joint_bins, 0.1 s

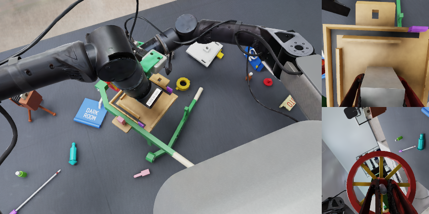R joints 28 164 -117 68 -45 26, 543 48 234, -6 97 -25, -42 -25 -87, 6. L joints -51 162 -71 -1 78 -33, 420 17 274, 12 -21 -97, -86 -51 0, 32. Camera 169 79 783, 37 -16 -91, -40 -92 0

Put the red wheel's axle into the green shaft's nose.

128 128 129 128 129 127 46 128 128 128 128 128 128 0
